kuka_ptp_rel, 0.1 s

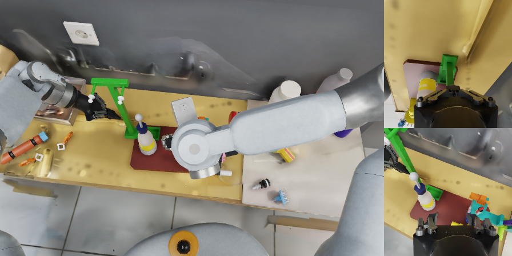R joints -140 -55 100 124 153 0 71, 450 -52 233, 50 5 -87, 10 -100 -1, 60. L joints -27 -68 108 -40 105 17 -68, 619 123 117, -7 -61 -79, 99 -14 2, 0. Camera 84 -4 991, 45 -10 -89, -23 -97 0

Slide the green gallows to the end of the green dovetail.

R: GRIP(60.6)
L: PTP_REL {A1 0.63, A2 0.28, A3 -0.07, A4 -0.13, A5 -0.08, A6 0.16, A7 0.52}
